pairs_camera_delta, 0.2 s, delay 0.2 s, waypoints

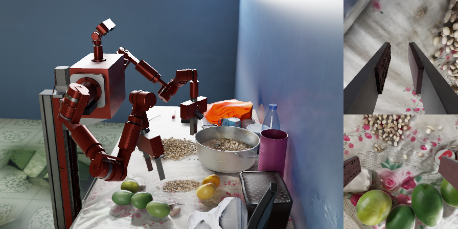R -60 218 1536, 22 92 33, 47 19 -86, 94. L 112 89 2073, 1 94 34, -67 26 -70, 20. Camera 826, 0 -94 -34

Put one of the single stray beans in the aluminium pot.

R: position x=+0 y=+0 z=+0 rotation rx=+0.0 ry=+0.0 rz=+0.1 | L: position x=+3 y=-11 z=+25 rotation rx=+0.1 ry=+9.4 rz=+3.4 grip=-1
